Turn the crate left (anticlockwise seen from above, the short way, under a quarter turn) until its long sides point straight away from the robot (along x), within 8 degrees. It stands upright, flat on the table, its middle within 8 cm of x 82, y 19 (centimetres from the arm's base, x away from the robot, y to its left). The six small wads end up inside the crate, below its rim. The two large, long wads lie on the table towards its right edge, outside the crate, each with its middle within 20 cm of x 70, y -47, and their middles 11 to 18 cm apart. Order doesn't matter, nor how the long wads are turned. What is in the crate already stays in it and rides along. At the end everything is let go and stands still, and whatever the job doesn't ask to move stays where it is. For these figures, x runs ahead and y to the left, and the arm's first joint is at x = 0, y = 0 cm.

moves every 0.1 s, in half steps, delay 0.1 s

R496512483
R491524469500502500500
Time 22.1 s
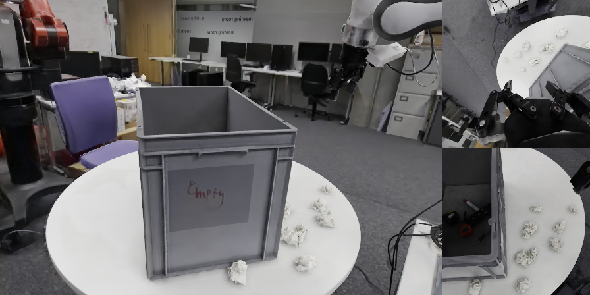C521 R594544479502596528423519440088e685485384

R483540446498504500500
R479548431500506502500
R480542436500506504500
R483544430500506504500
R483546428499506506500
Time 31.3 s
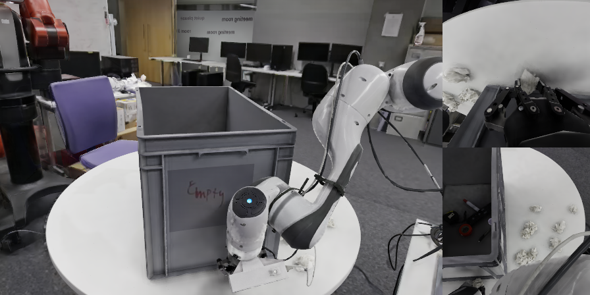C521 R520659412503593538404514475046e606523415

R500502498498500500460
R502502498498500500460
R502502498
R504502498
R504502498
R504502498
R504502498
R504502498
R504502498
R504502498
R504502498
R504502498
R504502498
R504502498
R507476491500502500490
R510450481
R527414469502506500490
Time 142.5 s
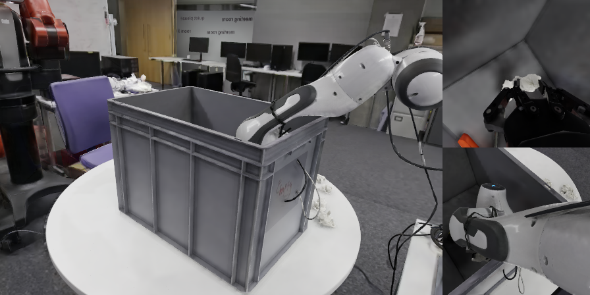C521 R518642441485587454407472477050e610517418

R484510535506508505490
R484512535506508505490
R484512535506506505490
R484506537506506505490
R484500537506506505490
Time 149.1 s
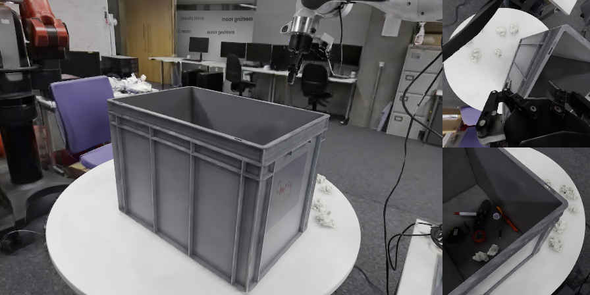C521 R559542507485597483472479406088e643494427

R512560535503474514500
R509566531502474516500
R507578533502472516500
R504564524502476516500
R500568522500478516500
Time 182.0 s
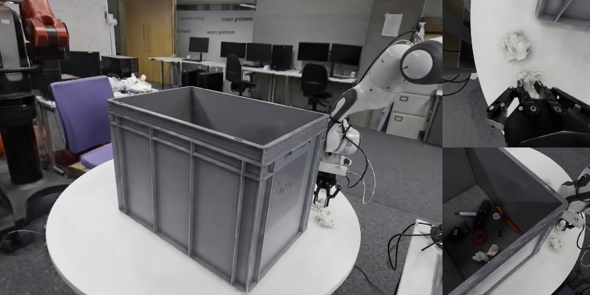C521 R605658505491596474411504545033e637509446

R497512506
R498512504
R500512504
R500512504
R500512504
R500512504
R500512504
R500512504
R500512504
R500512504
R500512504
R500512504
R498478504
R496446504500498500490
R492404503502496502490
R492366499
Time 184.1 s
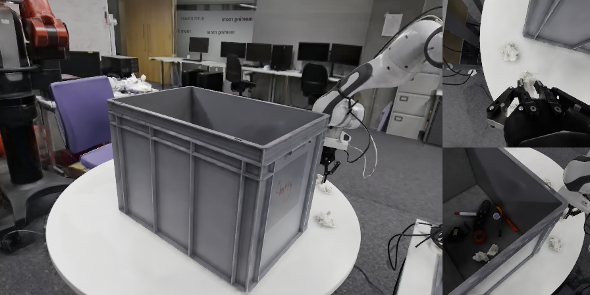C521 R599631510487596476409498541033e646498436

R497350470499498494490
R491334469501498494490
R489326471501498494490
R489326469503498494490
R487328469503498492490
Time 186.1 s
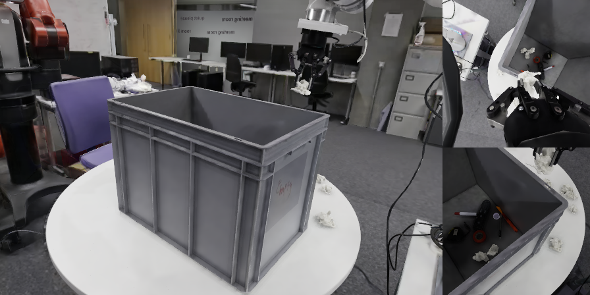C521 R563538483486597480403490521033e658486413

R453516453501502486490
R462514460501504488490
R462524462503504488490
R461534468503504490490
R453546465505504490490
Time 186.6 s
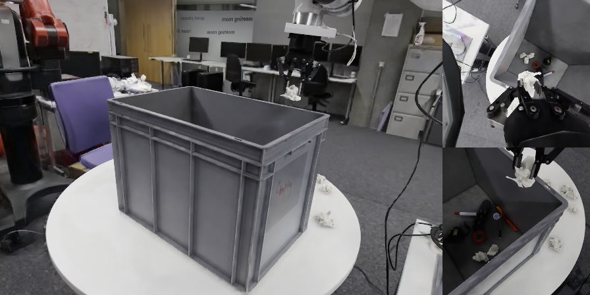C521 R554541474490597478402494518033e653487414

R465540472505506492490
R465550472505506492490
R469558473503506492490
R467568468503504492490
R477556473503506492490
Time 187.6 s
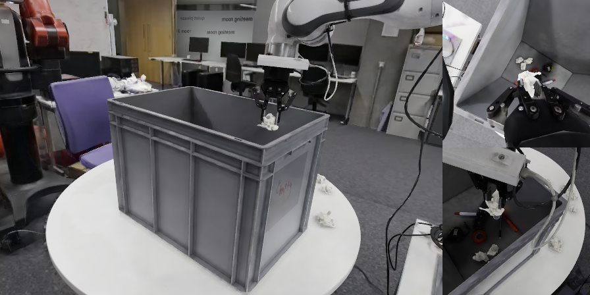C521 R538562464493597477401496514033e645490415

R480568476501506494490
R477576473500506496490
R480562476500506496490
R480568476498506496490
R480570478498506498490
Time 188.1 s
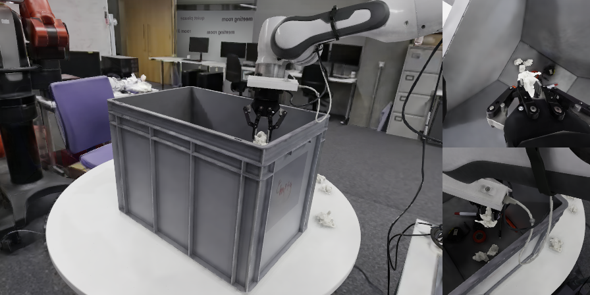C521 R532576460495597476401498513033e639493417

R478580478498506498490
R484566480498506498490
R486570482498506498490
R486572484
R484582484496504500490
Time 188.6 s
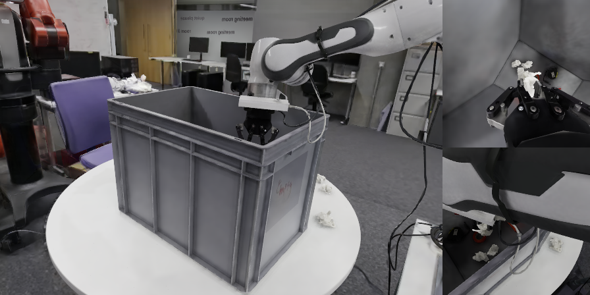C521 R527590457494597474401498514033e634496418

R489566485
R491572489
R491576493496502500490
R491584493496502502490
R495568493
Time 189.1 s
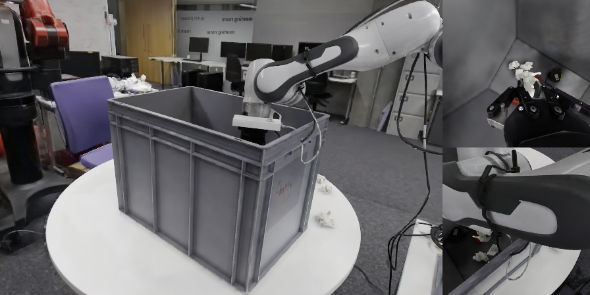C521 R524603456494596472401498515033e629500421

R496572498496500502490
R496574500494500501490
R496582502494500503490
R498568502
R498572504494502501490
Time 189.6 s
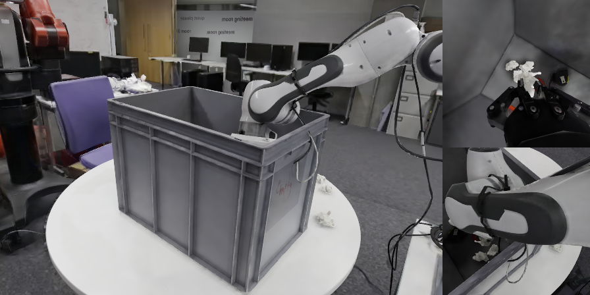C521 R522618456492595469401497515032e623505424

R498574504494502501490
R495574506494502503490
R493560505
R493552505
R492542503496500502490
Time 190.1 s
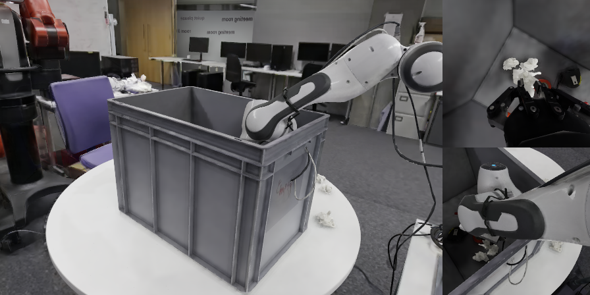C521 R523635458490593466402496517032e619512429

R490534503
R490530503
R492526503498500502490
R492516501
R494512499
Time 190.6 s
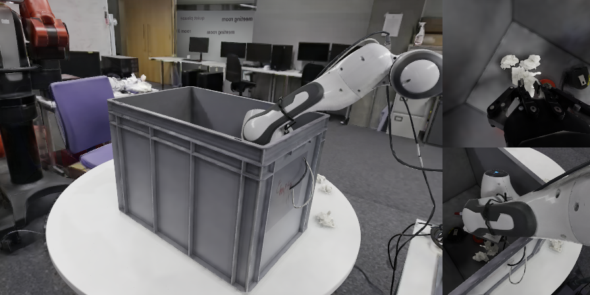C521 R522641459489593464402495517031e616516431

R494510499498500502490
R494512499
R494514499
R496514500
R496508500
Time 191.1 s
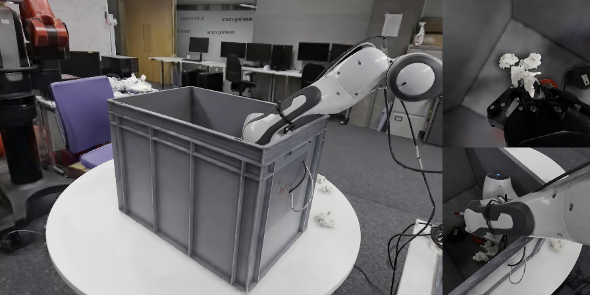C521 R522645459488592463402494517031e615518432

R496502498
R496496498
R496496498
R496496498
R496496498
R498496498
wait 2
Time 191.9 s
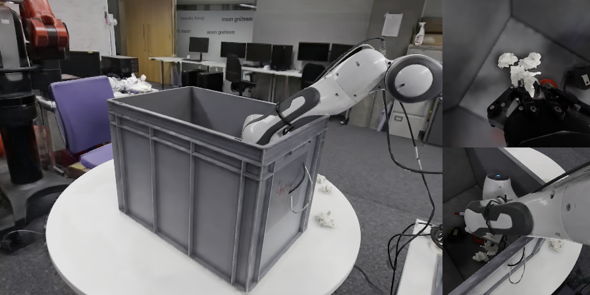C521 R521646459488592463402494517030e615519433

hold
R500500498498500498520
R500500498498500498520
R500500498498500498520
R502500498498500498513
hold
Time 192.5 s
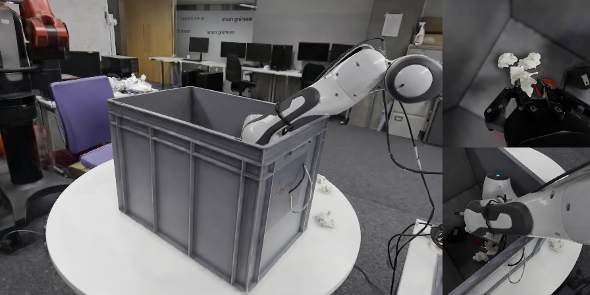C521 R521646459488592463402494517048e615519433

hold
hold
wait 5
R500480500502500500500
R498460496504498498500
R497424490506496497500
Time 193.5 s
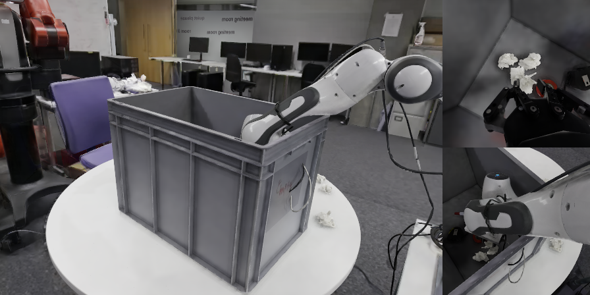C521 R521645459488592462402494517050e615519432

R500392484509494495500
R508362483513490493537
R516342482515490491537
R528334483517490492534
R536334486517490494525
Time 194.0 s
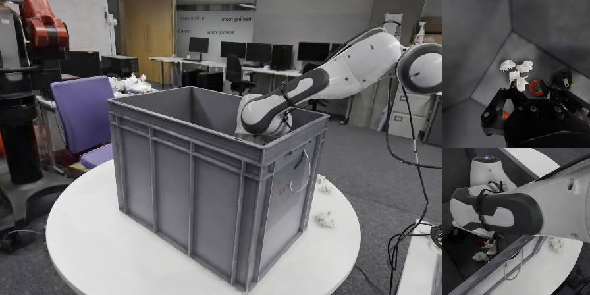C521 R518626457491593465401495513068e619512428

R545338491517492496515
R555344496515492495506
R566350501514492497500
R572354505514492499500
R579358510514494499500
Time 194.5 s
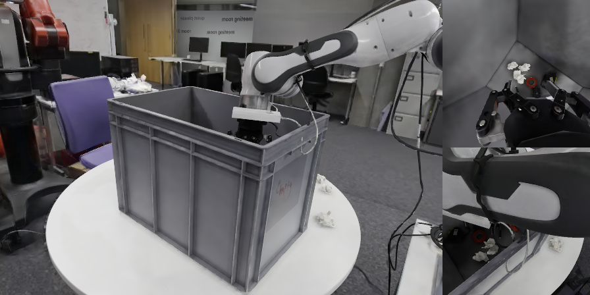C521 R523595457494595471400496507088e630500421

R585360513514494501500
R591364517512494503500
R594368520512494503500
R600372526512494505500
R603378531511492507500
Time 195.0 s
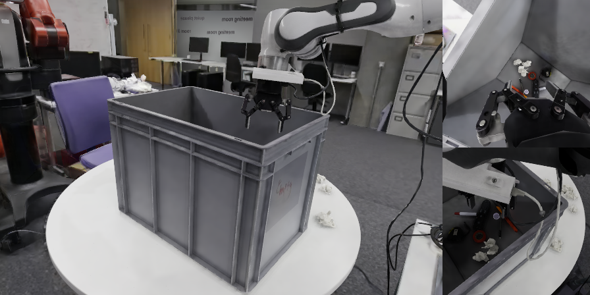C521 R534567460492597476400494506088e643491415

R611386535511490507500
R615392538511490509500
R622404545513490509500
R628414549513490509500
R622442547513490507500
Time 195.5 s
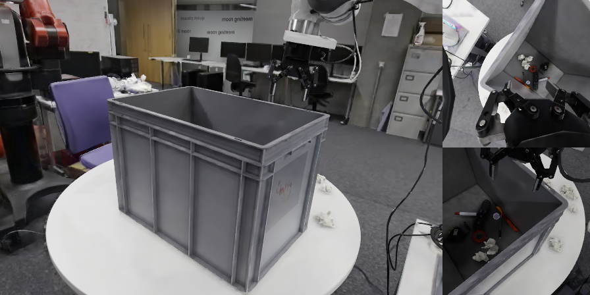C521 R552544469488597481401488504088e657486410

R614464544511490507500
R604484541510492505500
R578498526508492503500
R578514526508492503500
R580524528510492505500
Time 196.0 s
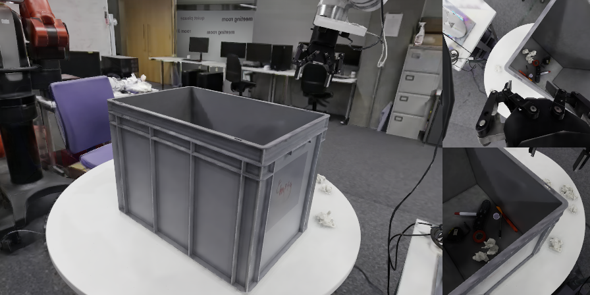C521 R568536477484597485401484503088e667483406

R591532537512492505500
R573528532512492505500
R570540527511492507500
R566554523511492507500
R570570525513492507500
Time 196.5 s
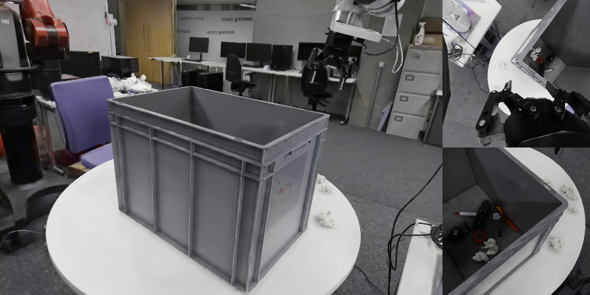C521 R582539484482597486402482501088e673483403

R558560518512494505500
R555568512512494505500
R550576507514494505500
R552588505514492505500
R544574502512492503500
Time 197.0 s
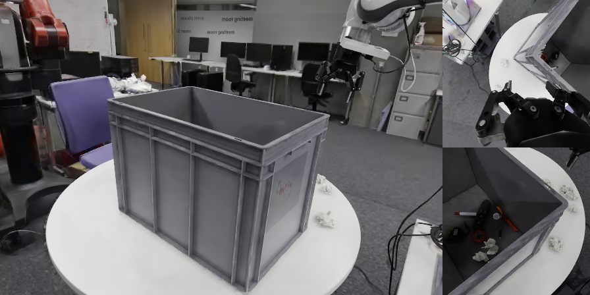C521 R590548487480597488402480501088e678483401

R542578498512492503500
R538582498512494503500
R540594498514494503500
R534578497512494503500
R535582494512492501500
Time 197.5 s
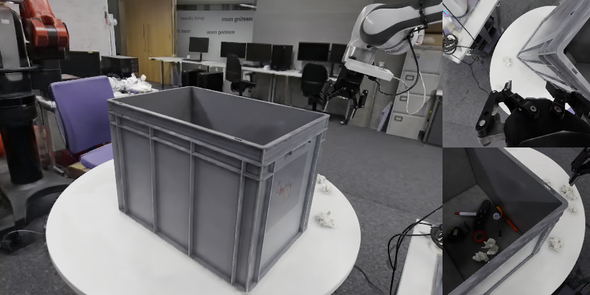C521 R596564488479597490402479501088e682483399

R533584493512492501500
R533594491514492501500
R529578493512494501500
R527582491512494501500
R525584491512494501500
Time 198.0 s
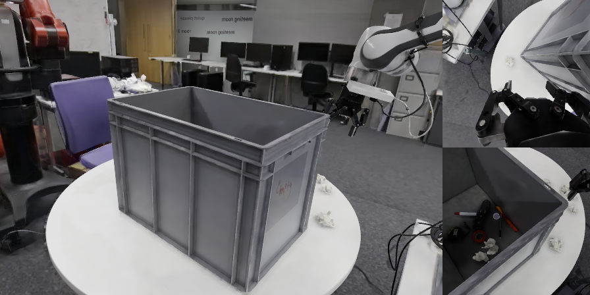C521 R600579488479597493402479500088e682483399

R527594491512492501500
R523580492510492499500
R519584492510492499500
R515588491510494499500
R515600491512494497500
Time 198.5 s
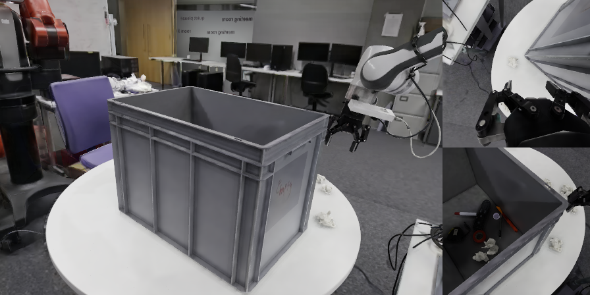C521 R603592486479598495402479501088e681483400

R511584491510492499500
R509586489510492497500
R505588488508492497500
R503598486508494497500
R503582488508494499500
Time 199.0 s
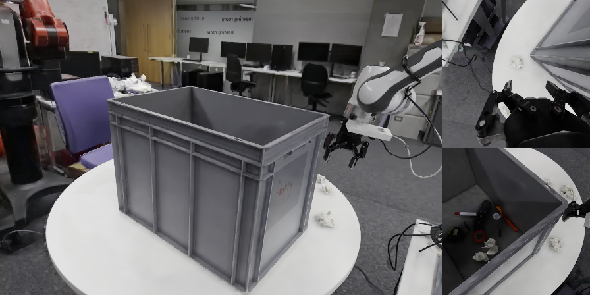C521 R605607485482598498402482500088e676483404

R501586488508494497500
R499590488508496497500
R497598486508496497500
R499582486508496497500
R499580488508494497500
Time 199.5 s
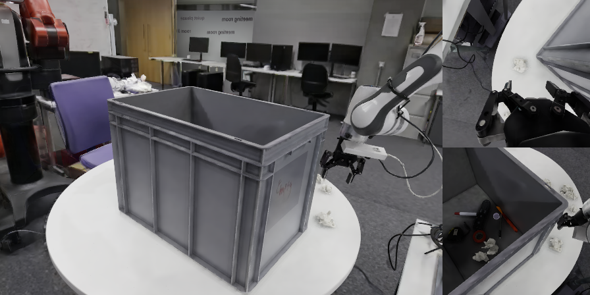C521 R605621484485599500401485501088e668484410

R499574490508494497500
R497568488506494497500
R497564488506494497500
R497548490506494497500
R497540494506494499500
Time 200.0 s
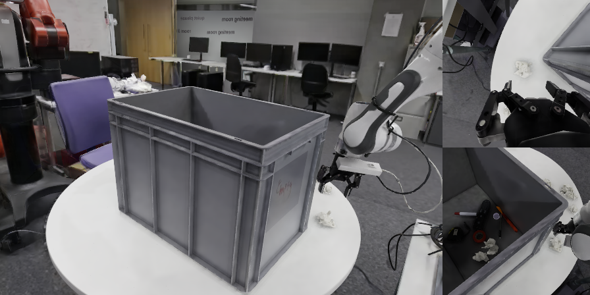C521 R605635482490599502401490502088e657487416

R496532496506494499500
R496526498506494501500
R496524498506494501500
R494522497506494501500
R496522498506494501500
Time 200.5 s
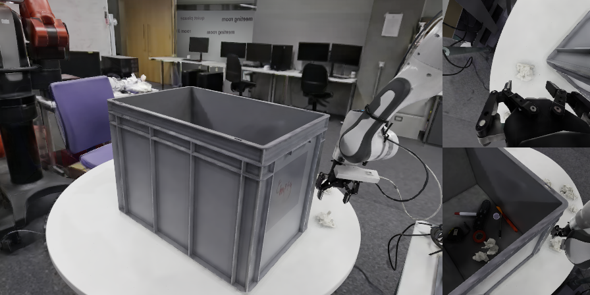C521 R605640481492600503400491502088e651489419

R496522498508494501500
R496518498506494501500
R498512498506494501500
R498506500506494501500
R498502500506494503500
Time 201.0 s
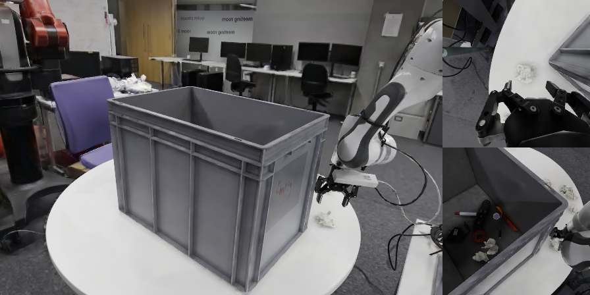C521 R604643481493600504400492502088e648490420

R498500500506494503500
R498500500506494503500
R500502496504494500500
R503502494
R505502492
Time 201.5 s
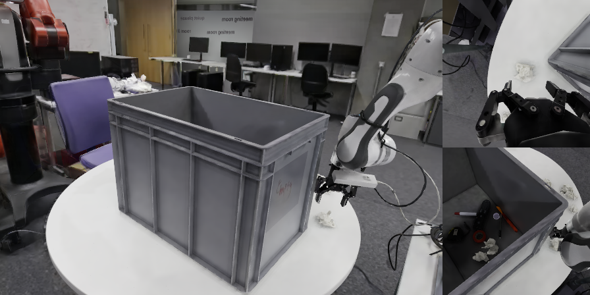C521 R603643481492600505400492500088e648490420

R505500494
R504498498
hold
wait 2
R500516498496504502500
R500536498492508503500
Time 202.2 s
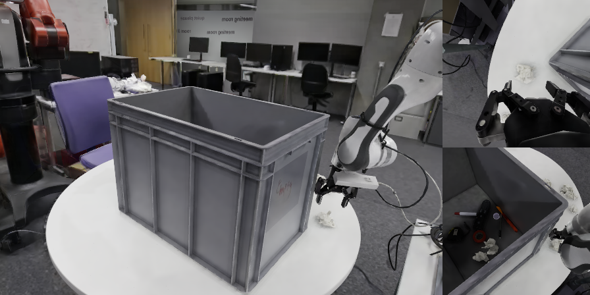C521 R604644480492600506400492499088e647490421

R498552498492506501500
R497560506494504499500
R493560511
R489554513
R489544513
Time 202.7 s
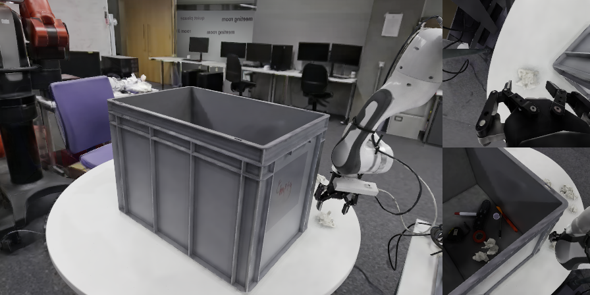C521 R605650479491600503400491502088e644493424

R489536513
R489530513
R489528513
R489528513
R489530511
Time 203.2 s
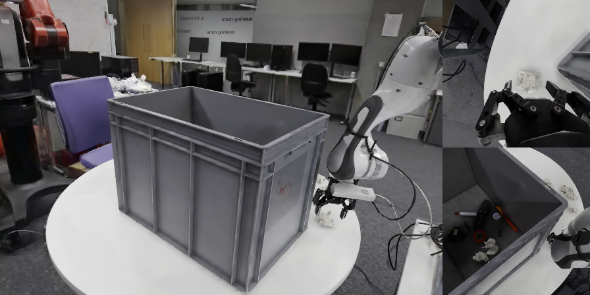C521 R604655479492600503400492502088e640496428

R491524511500500502460
R491520509500500502460
R491514509500502502460
R491510509498502502460
R491508509498502502460
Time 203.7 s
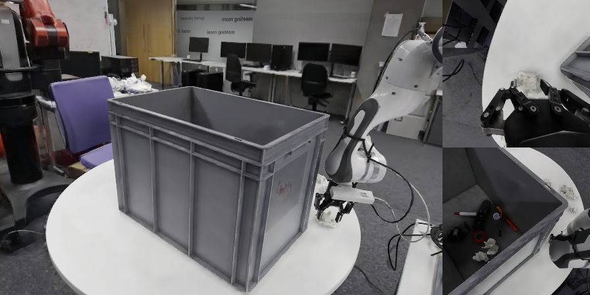C521 R604658479492600503400492502059e639498431

R491508509498502502460
R493508507498502500460
R496508504498500500460
R496508500498500500463
R498508500498500500463
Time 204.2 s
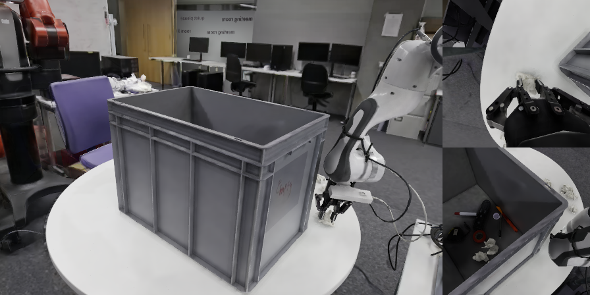C521 R603658481491600503400491503037e639498431

R498508498498500500464
R500508498
R500508498
R500508498
R500508498
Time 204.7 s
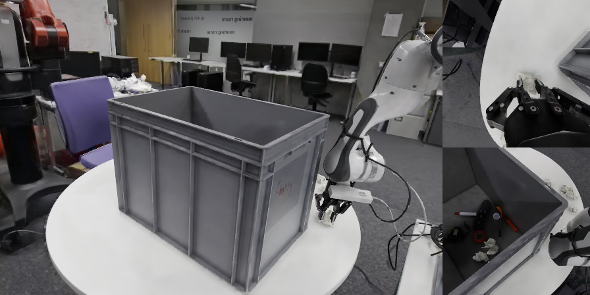C521 R603658481490600503401490503036e640498431

R500508498
R500508498
R500508498
R500508498
R500508498
R500508498
R500508498
R500508498
R504478502498498502490
R508446505498496504490
R513406509497494508490
R519368510495492512490
R521336506495490514490
R524318498493488513490
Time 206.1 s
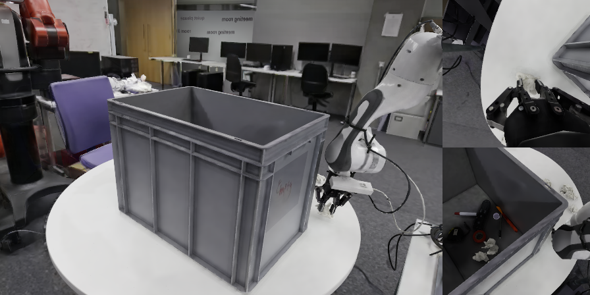C521 R602649485487599502401487501036e645494428

R526360485493490509490
R524362480493492507490
R520364478493494505490
R516352484494494503490
R511336491492496503490
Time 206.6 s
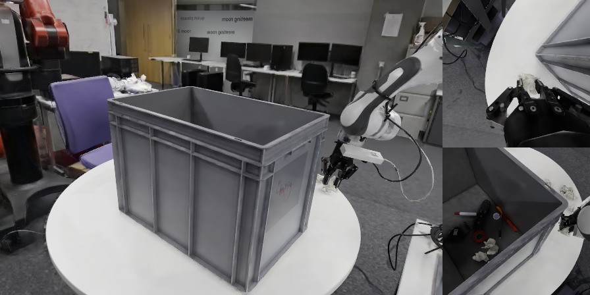C521 R603623488479598498402479495036e663485413

R505328494492498501490
R502328496492498499490
R498332498492500495490
R496338498493500493490
R492342499493500491490
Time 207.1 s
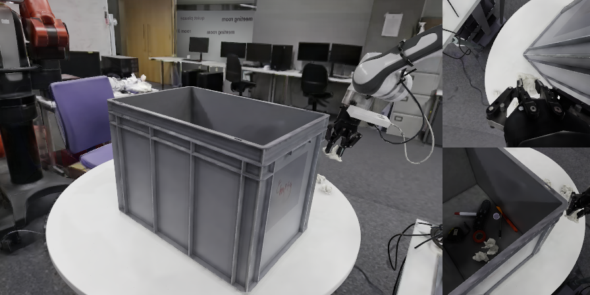C521 R600592489475597493404474490036e675483401

R490346499493502489490
R482348496493502485490
R475350493494502483490
R463354488494502481490
R455356485494502481490
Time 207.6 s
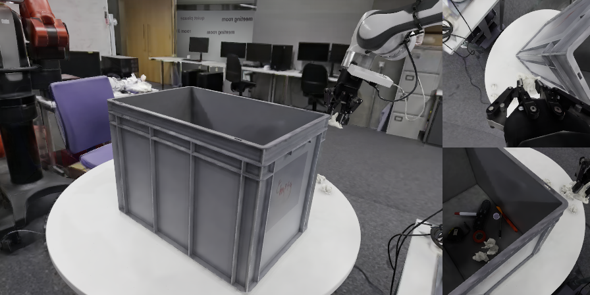C521 R594563489476597489404475488036e677483398

R440372478494502477490
R427384470492502475490
R421420466494504475490
R423448466494504475490
R429470467496506476490
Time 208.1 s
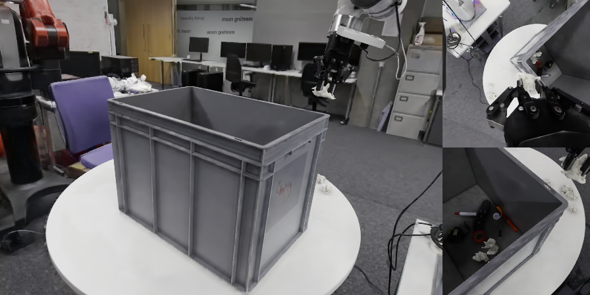C521 R580540482482597484403480485036e672483402

R454482479498508478490
R456496477498508478490
R454506473498508478490
R445512464498508478490
R459510472500508480490
